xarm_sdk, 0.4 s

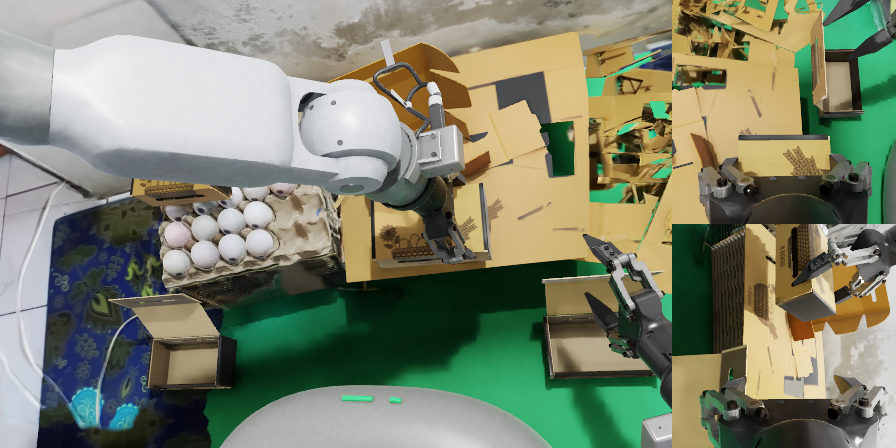R 366 -257 268, 75 47 -47, 51 6 86, 96. L 423 -115 267, 6 -26 -96, -99 -12 -3, 88. Camera 161 -203 1006, 32 33 -89, 10 -94 -32
right.set_servo_cartesian([365.6, -256.8, 267.6, 118.7, -11.3, 116.3])
right.set_gripper_position(849)
left.set_servo_cartesian([422.8, -115.2, 267.0, -178.4, -15.4, -83.7])
left.set_gripper_position(772)

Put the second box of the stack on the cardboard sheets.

right.set_servo_cartesian([365.7, -257.0, 267.7, 118.7, -11.3, 116.3])
right.set_gripper_position(850)
left.set_servo_cartesian([431.0, -139.2, 233.5, -178.1, -15.9, -83.0])
left.set_gripper_position(744)
